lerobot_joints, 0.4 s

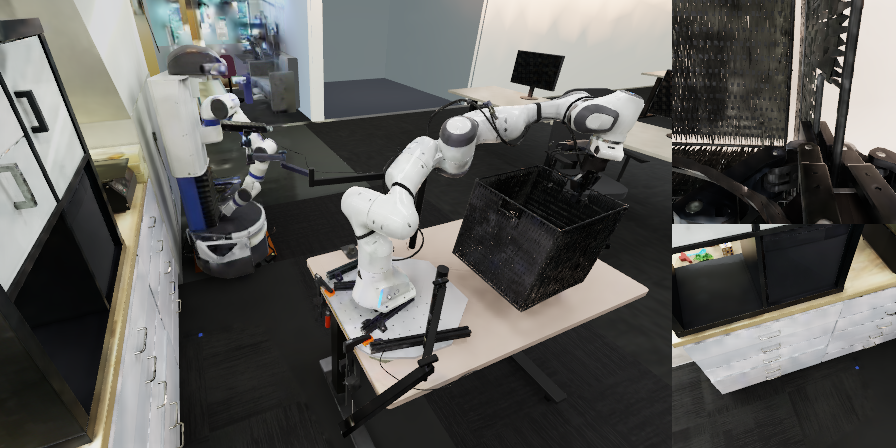R joints 24 -61 99 -57 61 76 55, -698 130 235, 7 -7 -100, -100 -5 -7, 7. Camera 471 783 791, -33 -78 -53, -92 39 0
{"j1.pos": 24.1, "j2.pos": -61.0, "j3.pos": 99.3, "j4.pos": -56.7, "j5.pos": 60.8, "j6.pos": 75.7, "j7.pos": 54.6, "grip.pos": 8}

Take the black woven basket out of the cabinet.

{"j1.pos": 28.0, "j2.pos": -66.0, "j3.pos": 98.9, "j4.pos": -62.3, "j5.pos": 62.0, "j6.pos": 83.3, "j7.pos": 57.6, "grip.pos": 0}
